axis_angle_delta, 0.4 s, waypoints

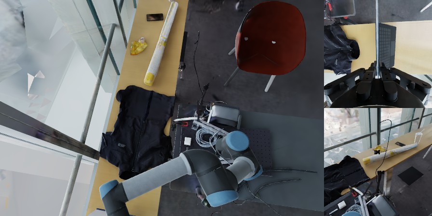R 568 514 390, 0 -9 -100, 1 100 -9, 5. Camera 379 297 1513, 6 -33 -94, -99 -17 0

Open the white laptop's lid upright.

position: 0.0 0.0 -1.1; rotation: 0.83 -0.54 -0.15 0.3; gripper: 0.0
